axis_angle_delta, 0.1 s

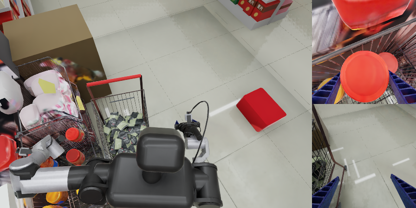R 442 -210 237, 80 14 -58, 18 -98 0, 103. L 141 720 242, -7 71 -70, 100 9 0, 89. Camera -95 -5 1421, 49 0 -87, 4 -100 2

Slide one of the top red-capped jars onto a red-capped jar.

left position: 2.3 0.0 0.4; rotation: 0.01 0.06 -1.00 0.8; gripper: 4.8
